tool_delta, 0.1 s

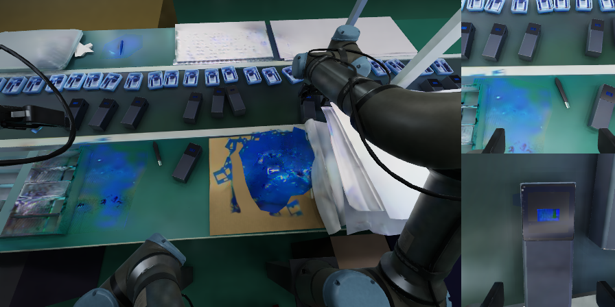R 371 681 610, 0 100 -5, 99 -1 -12, 87. L -384 329 241, -3 88 48, 100 1 6, 88. Camera 746, 0 89 46, 100 0 0

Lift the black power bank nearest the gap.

R498500515500501499500
